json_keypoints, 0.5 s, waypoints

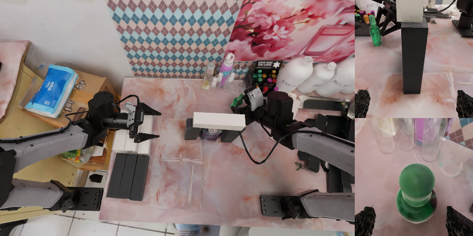R 377 -242 64, 65 41 -64, 53 -85 -1, 68. L 256 85 141, 0 -97 -24, -100 0 0, 83. Camera 59 -1 725, 36 2 -93, 3 -100 -1
{"right": {"points": [298.8, -292.1, 140.3, 353.6, -205.3, 64.3, 400.0, -279.7, 63.4]}, "left": {"points": [256.6, 201.6, 168.9, 204.9, 85.2, 140.5, 307.5, 84.8, 140.7]}}

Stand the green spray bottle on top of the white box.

{"right": {"points": [313.2, -288.1, 130.7, 372.9, -205.6, 56.5, 413.4, -270.7, 56.4]}, "left": {"points": [256.6, 201.6, 168.9, 204.6, 85.2, 140.5, 307.6, 84.7, 140.8]}}
